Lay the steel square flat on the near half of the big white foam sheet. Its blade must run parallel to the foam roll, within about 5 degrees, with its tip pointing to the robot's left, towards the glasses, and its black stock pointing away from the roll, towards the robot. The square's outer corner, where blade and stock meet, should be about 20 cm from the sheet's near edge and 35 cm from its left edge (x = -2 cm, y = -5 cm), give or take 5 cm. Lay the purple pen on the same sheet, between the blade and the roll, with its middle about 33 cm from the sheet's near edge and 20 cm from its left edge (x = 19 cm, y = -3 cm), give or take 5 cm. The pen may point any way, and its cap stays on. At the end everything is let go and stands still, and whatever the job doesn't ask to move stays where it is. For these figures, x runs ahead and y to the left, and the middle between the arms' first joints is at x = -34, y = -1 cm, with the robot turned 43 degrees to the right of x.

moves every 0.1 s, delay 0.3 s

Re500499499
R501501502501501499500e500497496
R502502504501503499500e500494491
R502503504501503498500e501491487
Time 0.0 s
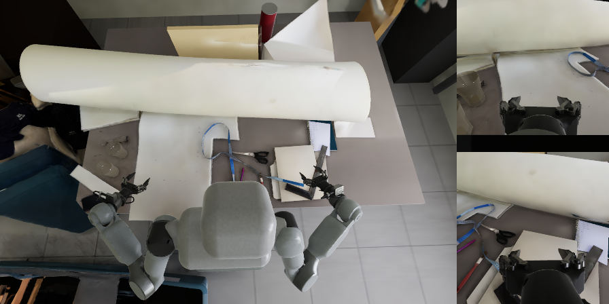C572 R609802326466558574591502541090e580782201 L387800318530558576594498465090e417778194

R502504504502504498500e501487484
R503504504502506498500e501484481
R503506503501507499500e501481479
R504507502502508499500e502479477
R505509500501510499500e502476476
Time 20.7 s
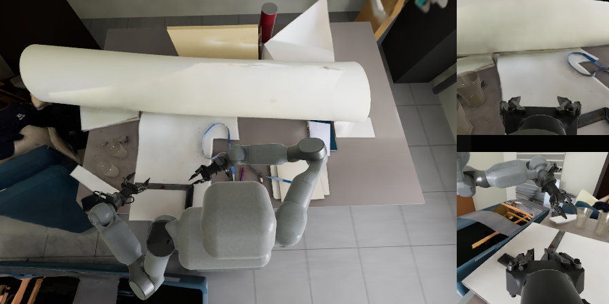C572 R453802306420545459451491587026e594726323 L387800318530558576594498465090e417778194

R560529509508479494500e499498501
R565530512508479492500e500498501
R568529515508480490500e499498501
R567527518508482490500e499498501
R564523520507484490500e500498501
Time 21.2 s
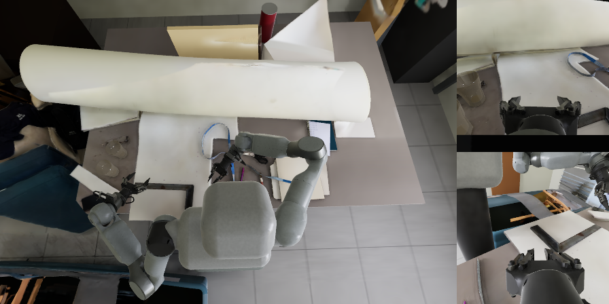C572 R480814308446556437419485557026e594725323 L387800318530558576594498465090e417778194

R560520519506486490500e499499501
R553516519505488491500e499499501
R544512516504490493500e499500501
R532508513503493494500e499500500
R519504507501496496500e499500500
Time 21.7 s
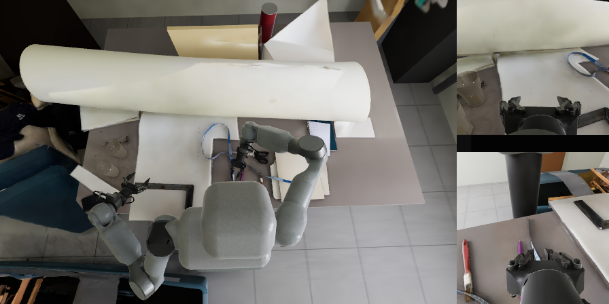C572 R512826317477571433404495527026e593724323 L387800318530558576594498465090e417778194

R507501503e499500500
hold
hold
hold
hold
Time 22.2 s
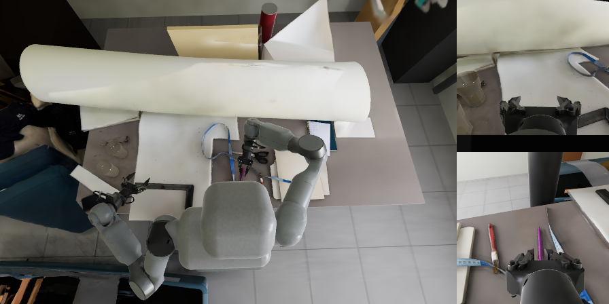C572 R524829322488574434402501518026e593724324 L387800318530558576594498465090e417778194

R499502499
R498504498
R497505497
R498504497e494489505
R498504498e493487506
R501504499
R498504499501501500500
R499504499
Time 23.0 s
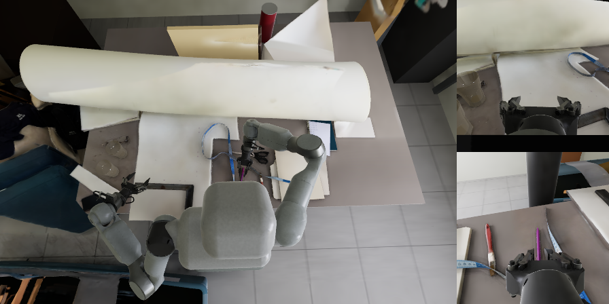C572 R523831321488574434402500518026e592723324 L387800318530558576594498465090e417778194

R500504497e495494503
R500506497e494495504
R501505498
R499503500
R500505500
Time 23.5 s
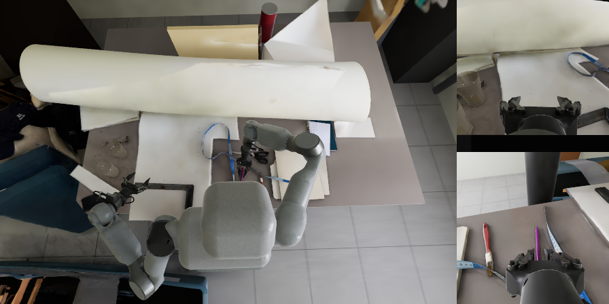C572 R522833321487574434402500519026e590721325 L387800318530558576594498465090e417778194

R500506499
R501507498
R501506499
R501506499
R500506499e495500503
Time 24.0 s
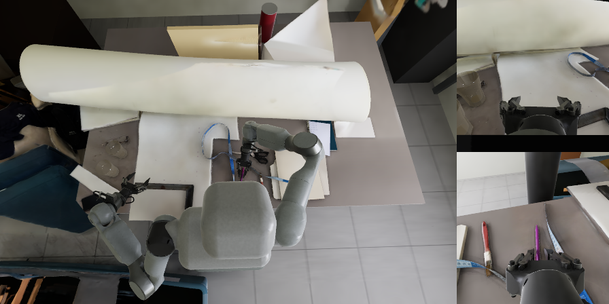C572 R522834321488575435402500519026e589721326 L387800318530558576594498465090e417778194

R500507498e494500503
R501505499
R500500500
R500500500500500500500
R501500500
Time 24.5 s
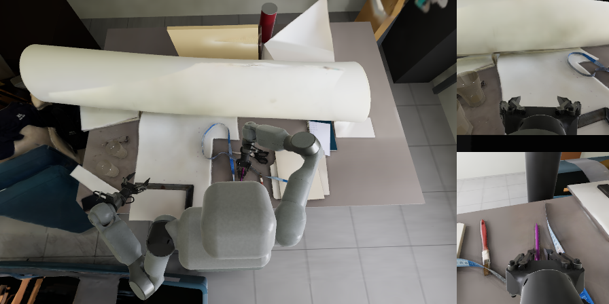C572 R521836320487574434402500519025e587722327 L387800318530558576594498465090e417778194

hold
R501500500500500500474
R501500500500500500474
R501500500500500500484
R501500500500500500493
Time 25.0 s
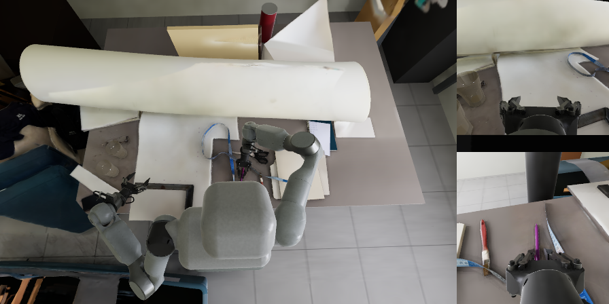C572 R521836320487574434402499518020e587721327 L387800318530558576594498465090e417778194

R500500500500500500493
R500500500500500500493
R500485500
R500470500
R485465506
R471467509
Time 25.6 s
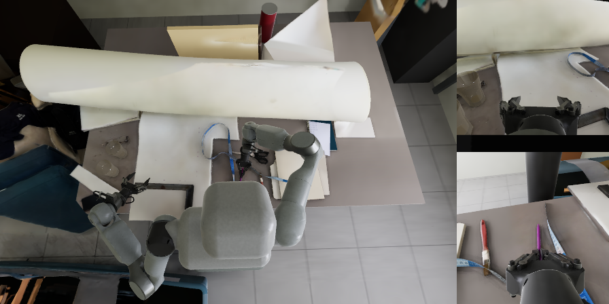C572 R521835320487574434402500518008e587721327 L387800318530558576594498465090e417778194

R462469509
R461469508
R476482506e482486507
R491494503e491491503
hold
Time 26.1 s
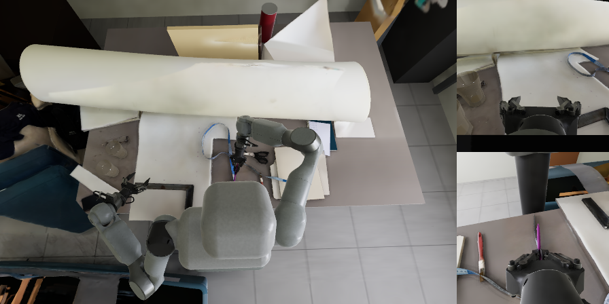C572 R511820322487574434402500519008e584713328 L387800318530558576594498465090e417778194

hold
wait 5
R493501499500502501493e500502500
R473503496499507503493e498509501
R447505491497513506493e494519502
R423507487495518509493e490530503
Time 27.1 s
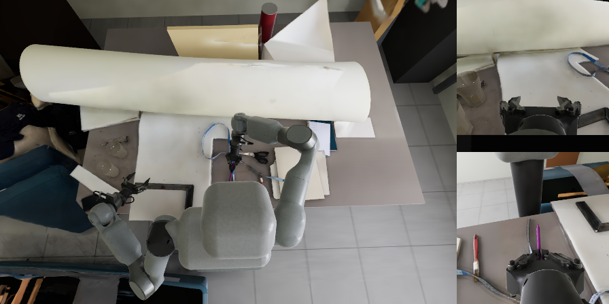C572 R506816323487574434402499519008e579711330 L387800318530558576594498465090e417778194

R406506489494523510493e487538502
R397504494493527511493e486545500
R394502502493530511493e484550497
R400502510492532509493e484553493
R410503518492534507493e483554489
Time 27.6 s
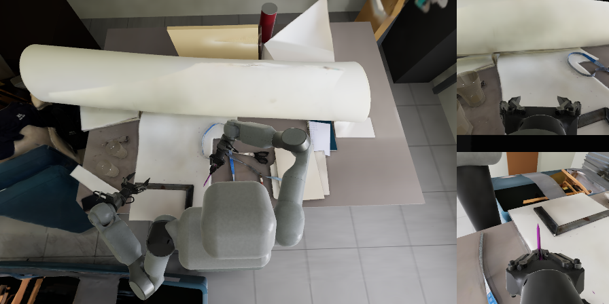C572 R471818322456567441415489551008e576722330 L387800318530558576594498465090e417778194

R425507524492534505493e484553485
R442510525492532502493e484550483
R458514524492529500493e485546481
R472516521492525499493e487540481
R484517516493520497493e489533482
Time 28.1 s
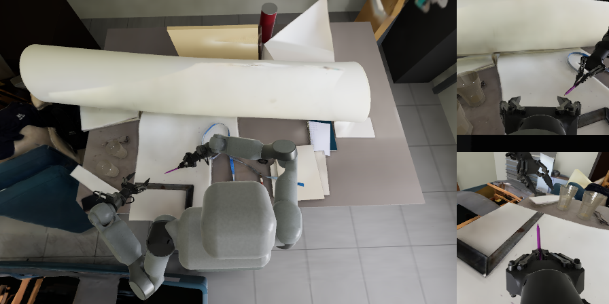C572 R426821333422556474462490592008e569746326 L387800318530558576594498465090e417778194

R492515512495515497493e492525485
R495509505497509499493e495515491
R498505499498503500493e499507496
R500502498
hold
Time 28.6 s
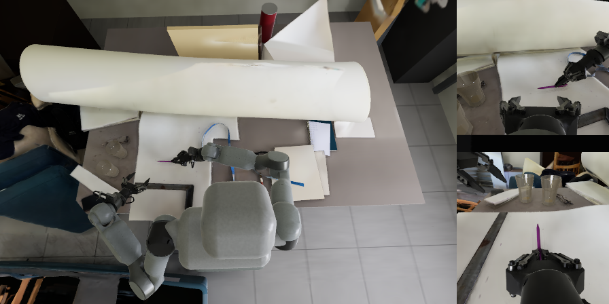C572 R416829344419559500499500600008e563762318 L387800318530558576594498465090e417778194

hold
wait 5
R500503500
R500506500
R500507499
R499507498
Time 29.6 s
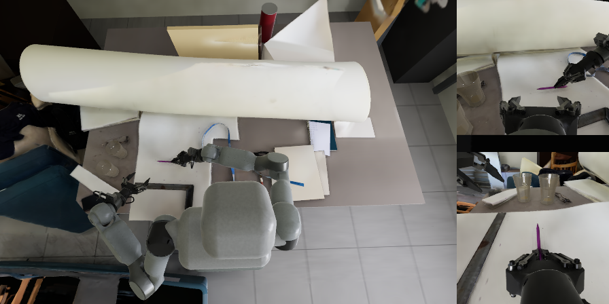C572 R416829344419559500501501600008e563764317 L387800318530558576594498465090e417778194

R499506498
R499507498
R500507498
R501506498
R501505497
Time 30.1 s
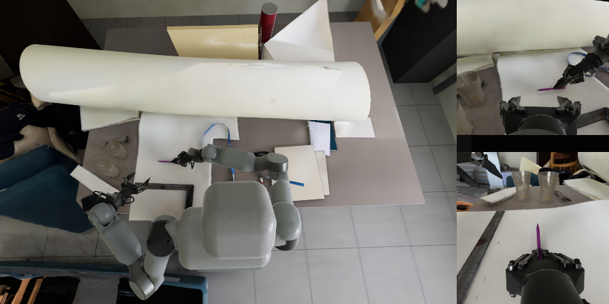C572 R416832344419558500501501600008e562765317 L387800318530558576594498465090e417778194

R501505497
R501505497
R501505498
R501504498
R501502499
hold
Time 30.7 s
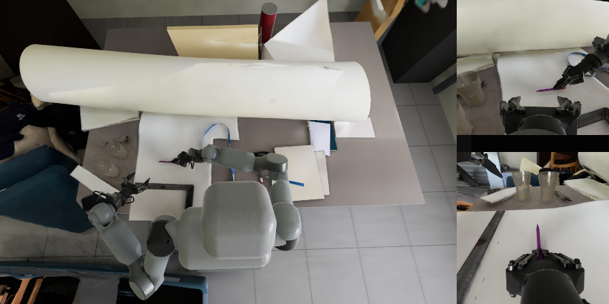C572 R416833344419558500501501600008e562765316 L387800318530558576594498465090e417778194

hold
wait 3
R500500500500500500530
R500500500501500500530
R499497502501500501524
R500498504501501500507
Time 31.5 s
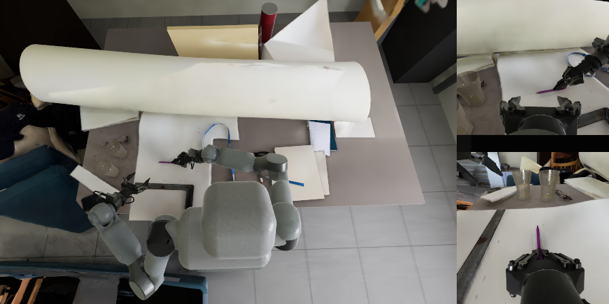C572 R416834343419559500501501600010e562765316 L387800318530558576594498465090e417778194

R500498504
R500498502
R500498501
R500490501
R499482501
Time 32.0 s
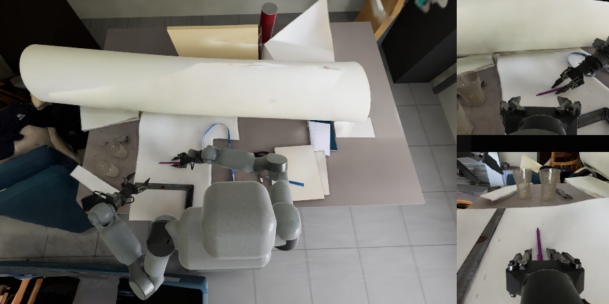C572 R416834343419559500501501600036e562765316 L387800318530558576594498465090e417778194

R514467500500500501540
R531457499500500501540
R541454502501500501540
R542454503501500501523e546469503
R525472501501500500511e527477504
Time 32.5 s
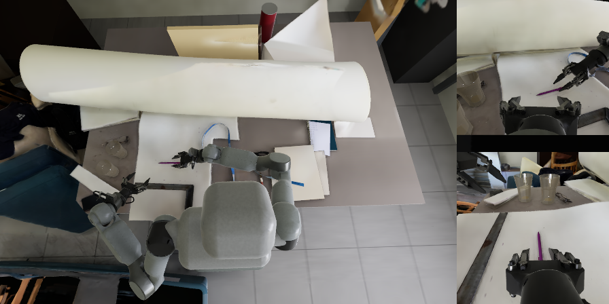C572 R420826342420559500501501600057e567762317 L387800318530558576594498465090e417778194

R510490503
R500499498
R499499498
hold
hold
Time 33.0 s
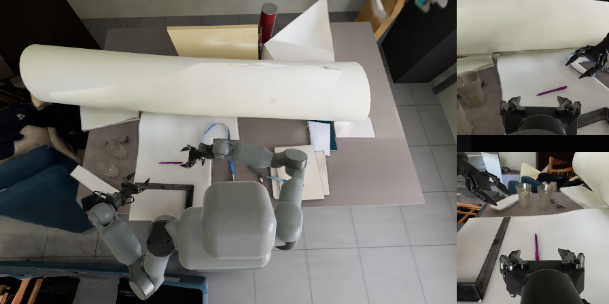C572 R432813344419559501501500600088e581754318 L387800318530558576594498465090e417778194

hold
hold
hold
hold
hold
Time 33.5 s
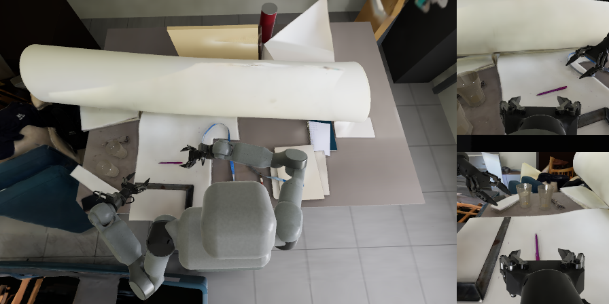C572 R432812343419559501501500600088e581754318 L387800318530558576594498465090e417778194

hold
hold
hold
hold
hold
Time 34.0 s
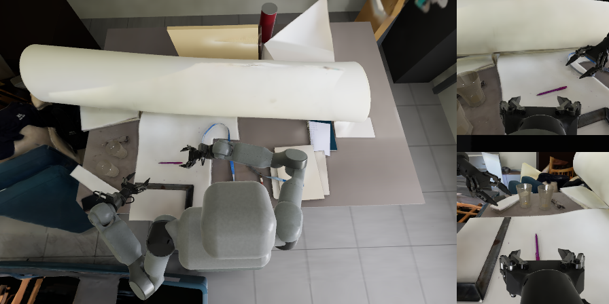C572 R432812343419559501501500600088e581754318 L387800318530558576594498465090e417778194

hold
hold
hold
hold
hold
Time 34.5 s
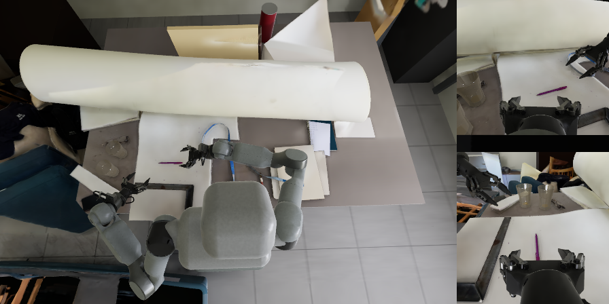C572 R432812343419559501501500600088e581754318 L387800318530558576594498465090e417778194

done
